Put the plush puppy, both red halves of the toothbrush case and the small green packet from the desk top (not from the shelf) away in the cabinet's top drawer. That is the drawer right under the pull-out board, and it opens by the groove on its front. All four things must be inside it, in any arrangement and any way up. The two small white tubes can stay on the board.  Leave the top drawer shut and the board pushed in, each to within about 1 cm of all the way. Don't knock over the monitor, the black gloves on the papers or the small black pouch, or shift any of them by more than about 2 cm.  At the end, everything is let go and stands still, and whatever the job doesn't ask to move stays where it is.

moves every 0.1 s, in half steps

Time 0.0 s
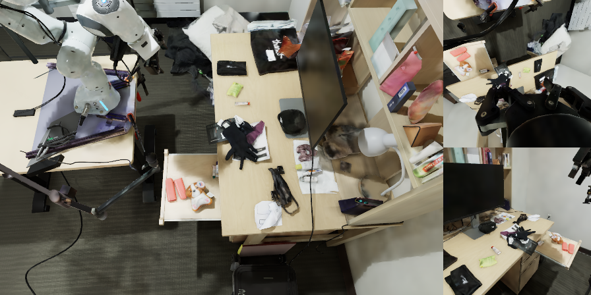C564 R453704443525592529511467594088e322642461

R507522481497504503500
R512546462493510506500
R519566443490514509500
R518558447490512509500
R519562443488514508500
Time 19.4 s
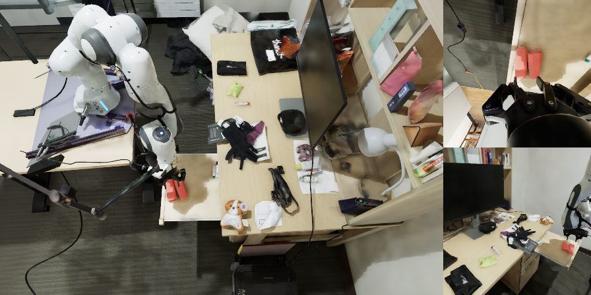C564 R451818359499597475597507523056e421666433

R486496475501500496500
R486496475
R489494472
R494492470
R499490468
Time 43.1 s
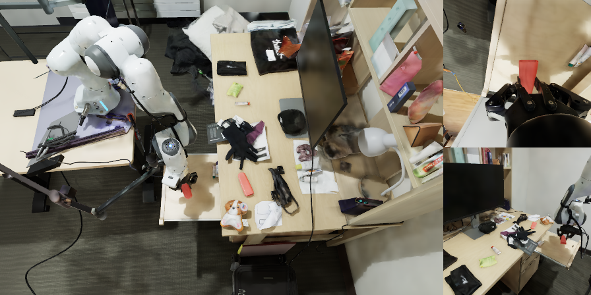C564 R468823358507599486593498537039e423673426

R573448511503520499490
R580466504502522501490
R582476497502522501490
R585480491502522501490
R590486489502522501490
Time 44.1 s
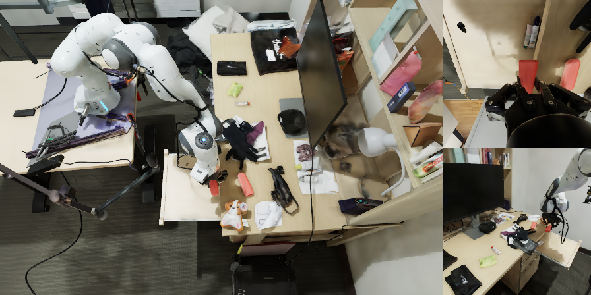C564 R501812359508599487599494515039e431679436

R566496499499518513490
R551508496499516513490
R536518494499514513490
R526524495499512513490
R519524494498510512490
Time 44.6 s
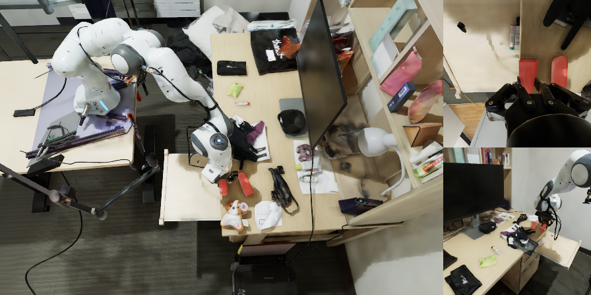C564 R511814360506599488600495507039e435687438

R517520496498508512490
R512512496498508512490
R510508495498506512490
R510506495496506511490
R508506497496506509490
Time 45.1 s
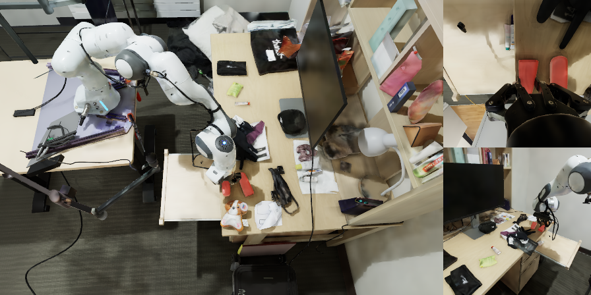C564 R514817360504599489600497505039e436692437

R505506498496504509490
R503504499496504509490
R499500497498504510490
R496498499498504510490
R494496498496504509490
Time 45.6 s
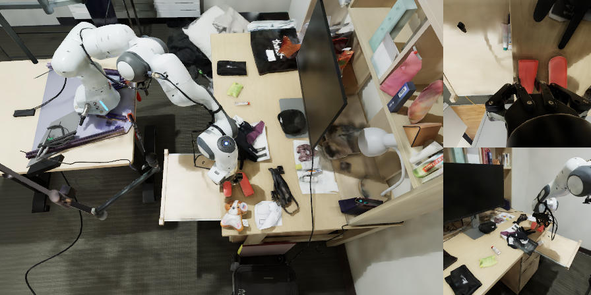C564 R515818360504599489600497505039e437694437

R494496498496504509490
R493496497496504509520
R496496499497504507520
R497498501498502506520
R499500502499500504513
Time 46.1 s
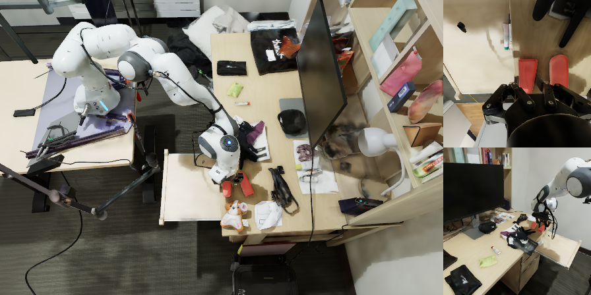C564 R515818360500599487600501503057e437695437

hold
hold
hold
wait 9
R495462507498506499500
R491424514496512499500
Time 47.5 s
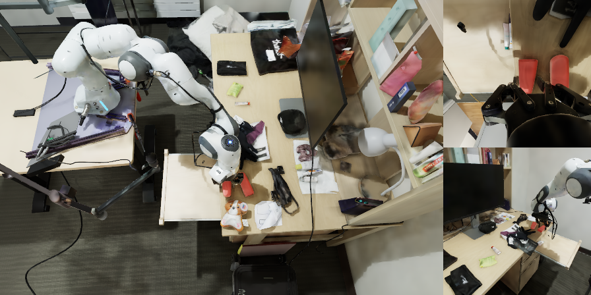C564 R515817359499599486600501502059e438695439

R478422517492528499500
R462434526489540500500
R447462531487548501500
R439486530484550503500
R439500526483552500500
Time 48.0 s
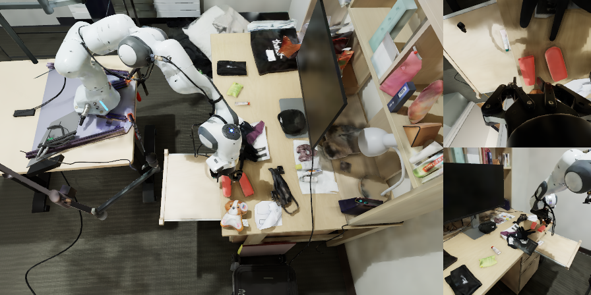C564 R511808362494598479597501478059e438688447

R441504520481552499500
R445504516480552497500
R448504512480552497500
R452508509478552496500
R454512508478552496500
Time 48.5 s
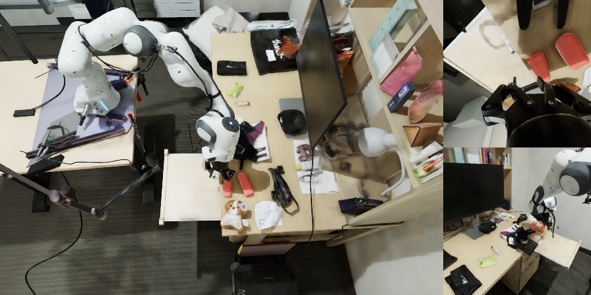C564 R502809364485595472585498448059e440688456

R454514508478554496500
R456514509478554496500
R453514510480554497500
R453514512482554495500
R451514511482554495500
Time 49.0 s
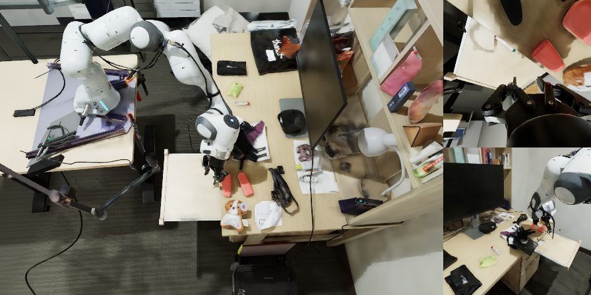C564 R495812366475591467563489423059e442692464

R451514511482554495500
R449512511482554495500
R448512512484554496500
R446514514485554494500
R444514513485554494500
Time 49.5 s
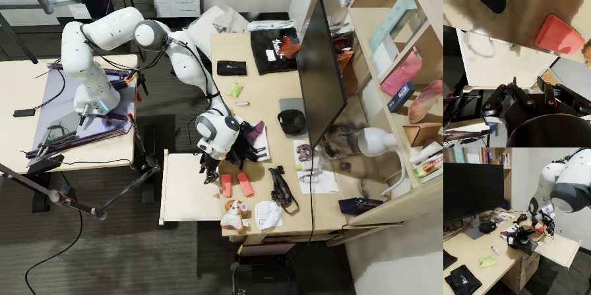C564 R486814368464588467535480408059e443696468

R442514512488554493500
R439514513488556491500
R437514515488556491500
R435514514489556489500
R432514515492556488500
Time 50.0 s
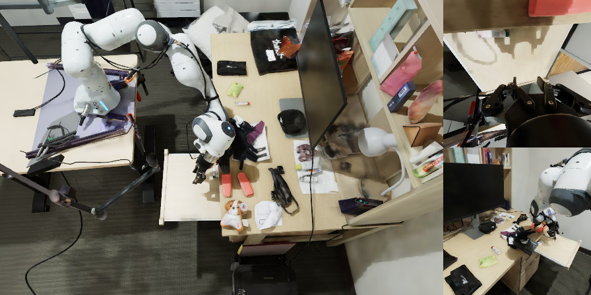C564 R475817369457587474502473404059e443699469

R430514516492556488500
R425514517492556486500
R423516518493556485500
R416516519496554481500
R413514521499554480500
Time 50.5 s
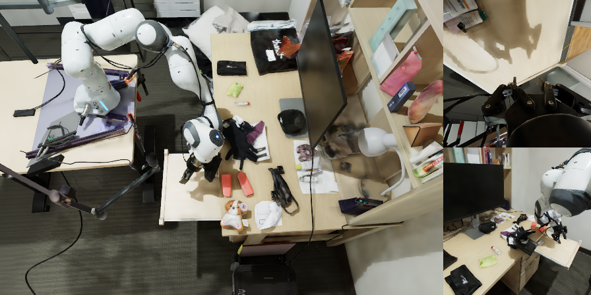C564 R461821371455588486468469410059e443698469

R409512519500554477500e494468504
R409510519500554472500e492460499
R407508518501554468500
R406508518501552468500
R435502514500538472500
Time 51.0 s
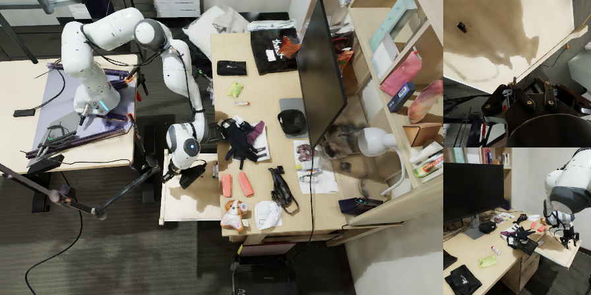C564 R443825373462593499438475425059e443696468

R437502515501536470500
R435506518501538468500e485442466
R451504518502528473500e487452474
R443510510503528469500
R440516507503530463500
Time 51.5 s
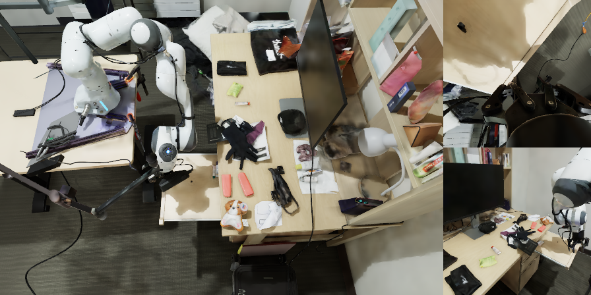C564 R432827374475596508422484440059e442693462

R441526499507530453500
R443530493509528448500
R460532483509520443500
R477532476507514441500
R491530478507508443500
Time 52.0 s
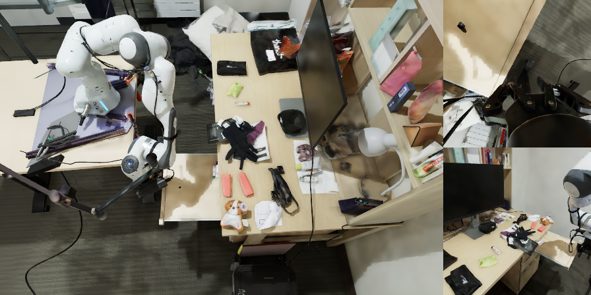C564 R422836372504598517414512451059e438690444

R503526482505504446500
R510522480504502455500
R512512485499500468500
R515510489498500478500
R517510494497500484500
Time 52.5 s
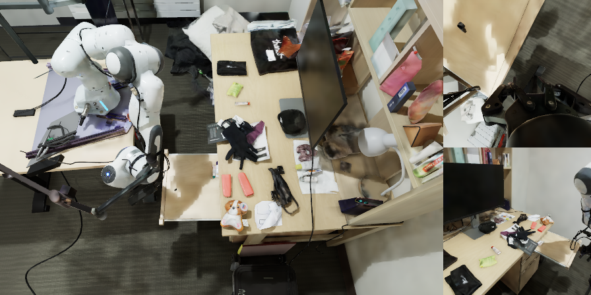C564 R422840370525594522418533453059e432690429

R519514496497500486500
R513518494497502486500
R507520492499502487500
R502522490499502487500
R496520488497502490500
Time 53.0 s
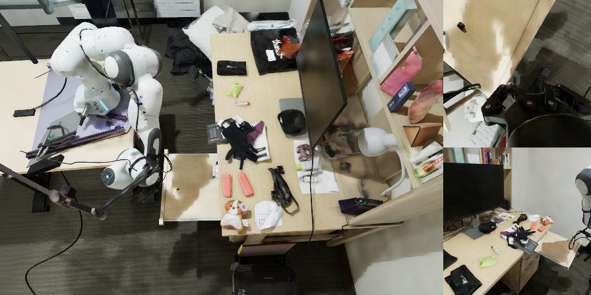C564 R425842370531592524421539452059e431691427

R495516490496504494500
R495512492495504496500
R496508494495502496500e490496486
R496506494495502496500e490496486
R492506493495502496500
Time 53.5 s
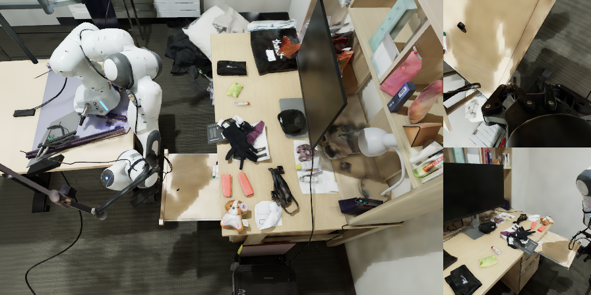C564 R425843370533591524422540453059e431692425

R490504492494504498500
R492502493
R495500496
hold
R503496503
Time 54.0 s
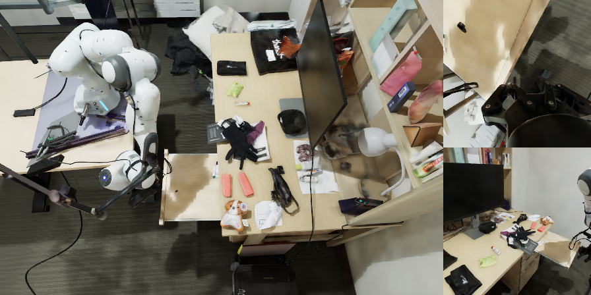C564 R424845369534592521421540453059e430692424

R503494503
R503494503
R501494503
R499494504
R498496506
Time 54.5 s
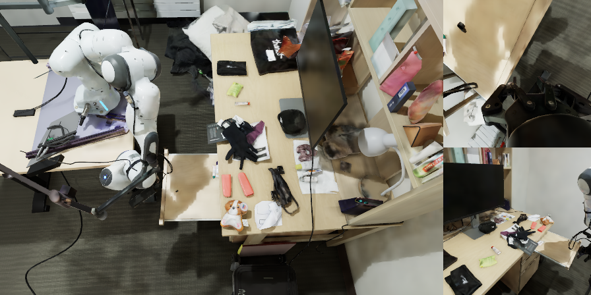C564 R425844368534592521421540453059e430692424

R496498505
R497498503
hold
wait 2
R506500500
R513500501
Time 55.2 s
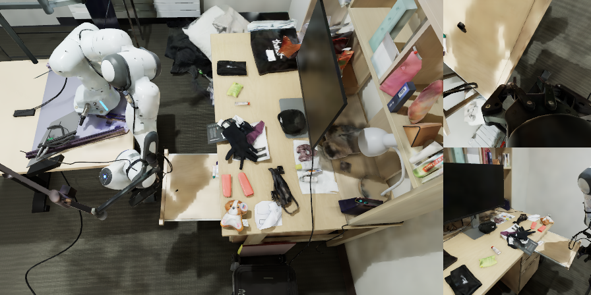C564 R425844369534592521421540453059e430691424

R520502499501500498500
R526502499
R532506499502504494500
R539508498504504491500
R552510498506506485500
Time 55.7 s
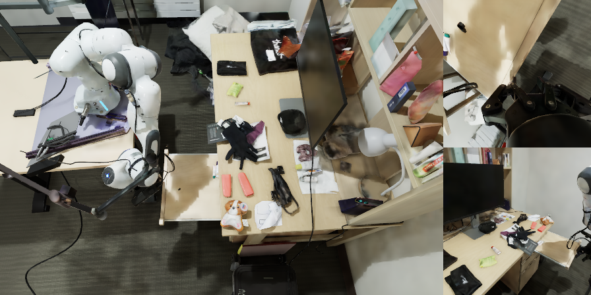C564 R428844370535591521422541453059e430691425

R567512498508508479500
R594516499511510472507
R613518502513512464507
R601516500515510467505
R603516498513508466500
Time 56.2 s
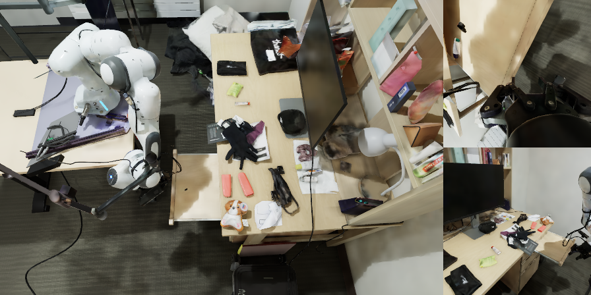C564 R440845372547585522425552459066e429692423

R606520497513508464500
R614522498514510463500
R593522497512506468500
R593522497512506468506e481546459
R597524498512506468506e481550459
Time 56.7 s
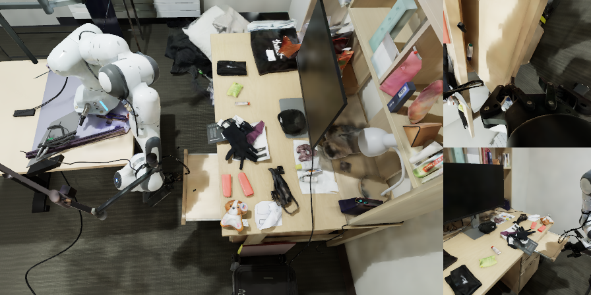C564 R455846373561576523432565465070e427695419

R609524501513508464505
R591520498512506468500
R594522499511506470500
R598522501511508470500
R608524502512510468500
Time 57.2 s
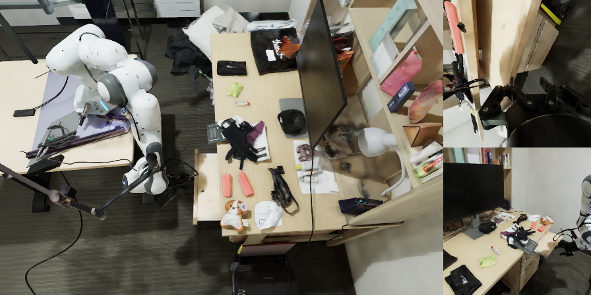C564 R471848374573564523441576472072e425700415

R589522502511506472500
R591524502512506475507
R595524504512508475507
R606524504514510473505
R588520504513508477500
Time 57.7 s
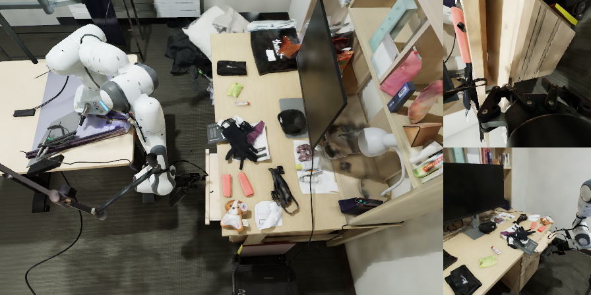C564 R486849376581554521450584478079e425706414

R590520504513508477500
R593522503516508476500
R603522505518510475500e487582484
R587522503517508477500e487576484
R589522502516510476506
